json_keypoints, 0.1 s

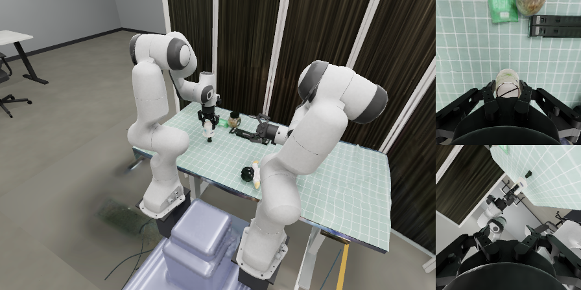R 389 25 255, -2 100 0, -71 -1 -70, 85. L 452 295 119, -1 -1 -100, 3 -100 1, 56. Camera -523 -323 910, 67 38 -63, 50 -87 0
{"right": {"points": [391.5, -94.6, 254.5, 426.8, 26.0, 291.5, 352.2, 24.8, 217.7]}, "left": {"points": [453.1, 296.7, 239.4, 453.5, 257.3, 119.8, 451.4, 333.6, 119.0]}}

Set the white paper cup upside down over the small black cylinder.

{"right": {"points": [391.4, -94.8, 254.5, 427.0, 25.7, 291.5, 352.2, 24.7, 217.7]}, "left": {"points": [460.2, 297.6, 215.4, 459.6, 257.8, 96.0, 457.5, 333.7, 94.9]}}
